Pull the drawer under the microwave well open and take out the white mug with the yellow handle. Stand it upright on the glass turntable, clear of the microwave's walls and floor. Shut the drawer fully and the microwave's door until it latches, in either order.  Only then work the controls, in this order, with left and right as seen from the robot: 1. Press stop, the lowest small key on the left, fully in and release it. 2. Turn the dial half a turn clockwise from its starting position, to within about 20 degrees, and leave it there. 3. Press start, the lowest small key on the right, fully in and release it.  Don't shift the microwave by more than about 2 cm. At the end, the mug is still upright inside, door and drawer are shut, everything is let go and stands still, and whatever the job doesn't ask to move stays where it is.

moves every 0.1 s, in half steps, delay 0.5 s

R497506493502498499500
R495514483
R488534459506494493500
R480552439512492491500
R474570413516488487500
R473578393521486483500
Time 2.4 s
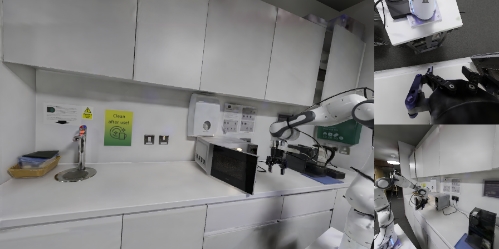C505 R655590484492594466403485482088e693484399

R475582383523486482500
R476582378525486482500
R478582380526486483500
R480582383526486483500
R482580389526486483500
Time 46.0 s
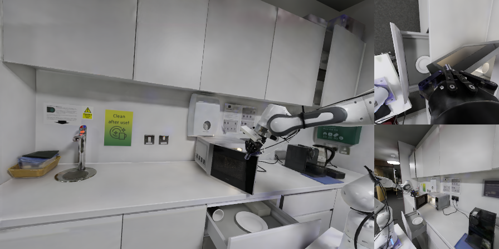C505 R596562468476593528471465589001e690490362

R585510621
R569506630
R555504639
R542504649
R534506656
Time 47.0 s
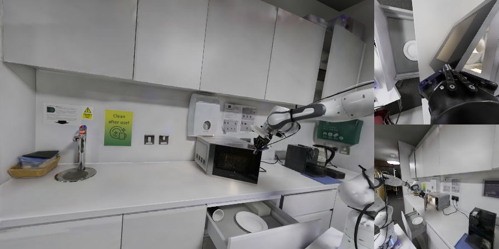C505 R624561504476593527472466590001e687485378

R484506605
R484506584
R483506567
R485508553
R485508543
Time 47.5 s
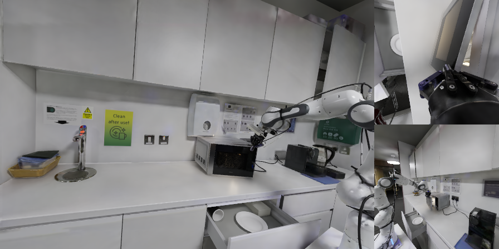C505 R628561528476593527472466590001e685484399

R485508538
R484508541
R482508548
R480508553
R480510557
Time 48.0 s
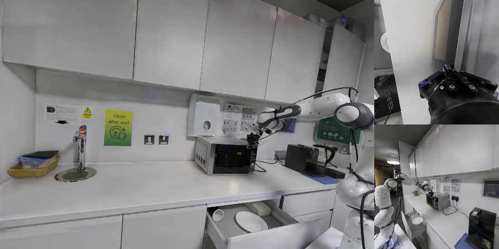C505 R626561540475593528471465589001e685486412

R477510561504504500500
R477510563504504500500
R476510563504504500500
R477510561504504500500
R476510559503506501500
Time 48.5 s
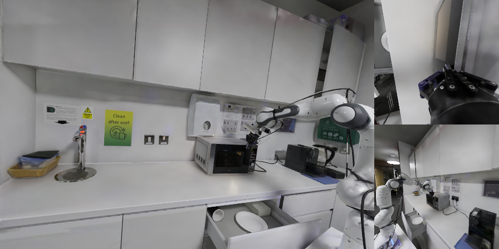C505 R626561542476594526469467589001e685487415

R476508559505506502500
R476508559508506503500
R476508559510504504500
R476508559510504504500
R476510559510504504500
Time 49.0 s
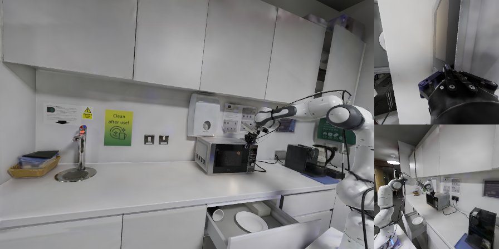C505 R625562546476594525468469589000e685489420

R476508559510504504500
R476508559510504504500
R476510559510504504500
R478508547510504504500
R479506534510504504500
R484504498510504504500
R489500461510504504500
R495498412510504504500
R504496363508504503500
R514504329504504499500
R523512313500502496500
R524530312498502494500
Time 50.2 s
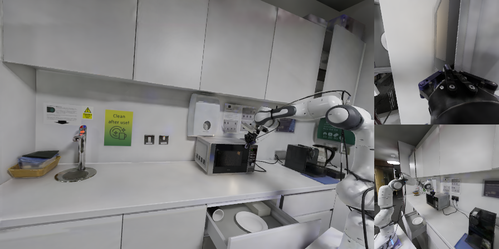C505 R625562546477594524469470590001e685489419

R525548314493502492500
R523568319487502490500
R518580323485504489500
R513586327483506490500
R510588330480506488500
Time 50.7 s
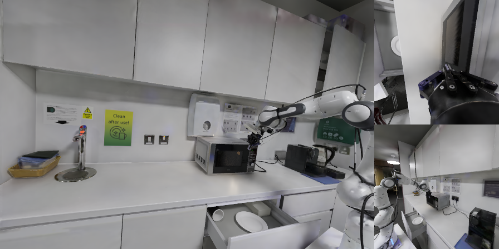C505 R624561526477594524469469590001e685485401

R509588333480506488500
R508586336480506488500
R509586337482508488500
R509584337482508488500
R511584338481508486500e536520434
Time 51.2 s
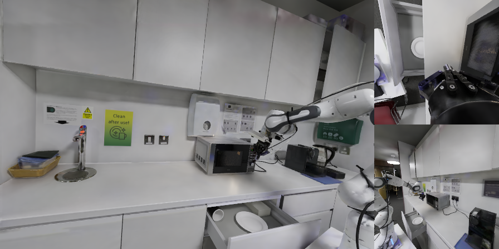C505 R626572496483598514466481592001e687485381

R511584338481506486500e539518441
R510584341482506488500
R508584342482506488500
R509584344482508488500
R511582343482508488500
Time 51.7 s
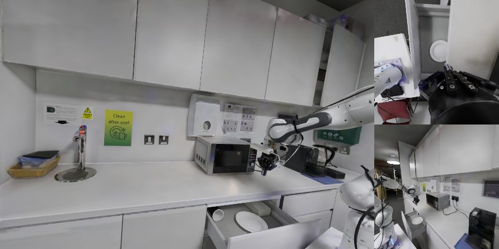C505 R626588467492600500465498594001e688487369

R511582349482506488500
R510584356484506487500
R508588379487506490500
R504594397488506492500
R499596432493506494500
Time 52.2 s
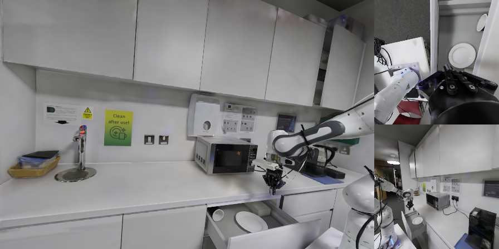C505 R626603439501599485466514593001e693489363

R496596457496506495500
R492590475497506497500
R489582483497506499500
R489570489498508501500
R491562493500508500500
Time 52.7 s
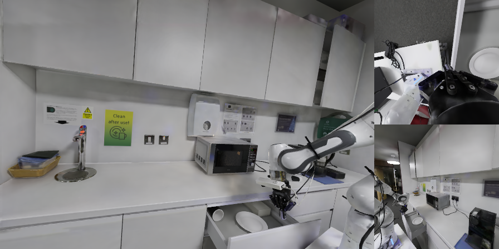C505 R626617415508596475467527591001e694489363

R494546496500508500500
R497536497502506499500
R498524501
R499514503
R499510503504504499500
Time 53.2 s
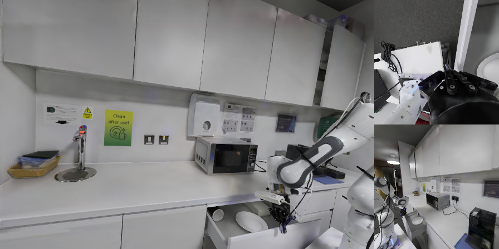C505 R625630411509596473467529590001e686486375

R500508504504504500500
R500506504504504500500
R500506504504504500500
R501506502
R503506501
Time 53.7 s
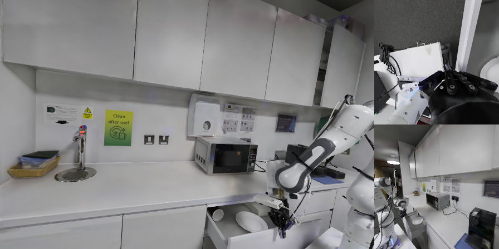C505 R625635410509595471468530590001e682485382

R504506499
R506504498
R506502498
hold
hold
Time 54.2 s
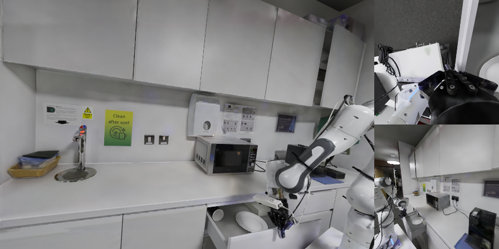C505 R624635411508596472470529591001e682485382

hold
hold
hold
R498498512
R495498521
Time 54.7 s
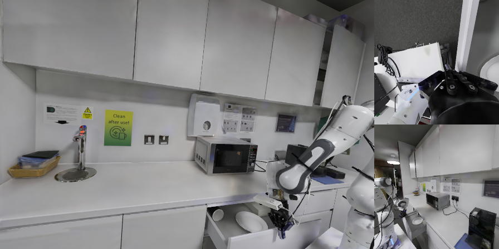C505 R625636410508596472470529591001e681485383

R494498528
R492498533
R485498543501502508500
R476500548503504518500
R473502556506504532500
R470504566509502546500
